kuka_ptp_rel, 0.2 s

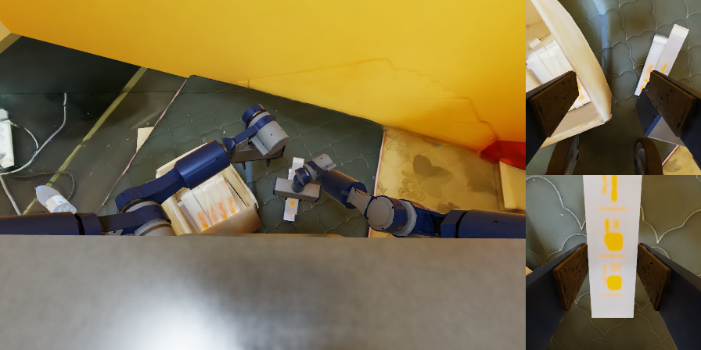R joints -63 110 103 -17 -43 37 39, 480 -121 112, 19 -4 -98, -18 -98 0, 44. L joints -115 -124 132 -48 14 83 -60, 518 22 313, 17 1 -99, 13 -99 1, 69. Torso joints 119. Base. Camera 119 -2 1026, 45 0 -89, 1 -100 0

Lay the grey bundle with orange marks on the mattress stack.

R: PTP_REL {A1 0.05, A2 0.07, A3 0.03, A4 0.00, A5 -0.21, A6 0.00, A7 0.00}
R: GRIP(38.6)
L: PTP_REL {A1 0.02, A2 0.00, A3 0.03, A4 -0.90, A5 0.00, A6 0.94, A7 0.19}
L: GRIP(69.1)
SET_torso({t1 -3.5})
